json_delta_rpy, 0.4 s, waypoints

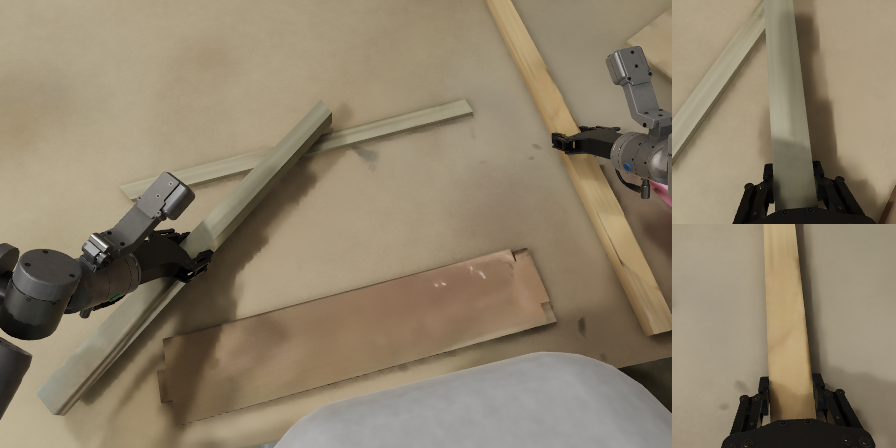R 491 -416 23, 65 4 -76, 6 -100 -1, 40. L 406 205 54, 39 -47 -79, -77 -63 0, 35. Camera 119 55 777, 36 -7 -93, -20 -98 0

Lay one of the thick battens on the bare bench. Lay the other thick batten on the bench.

{"right": {"grip": 0.00}, "left": {"position": {"x": -21.9, "y": -123.7, "z": -1.1}, "rotation": {"roll": -0.1, "pitch": -0.2, "yaw": -25.9}, "grip": 0.00}}
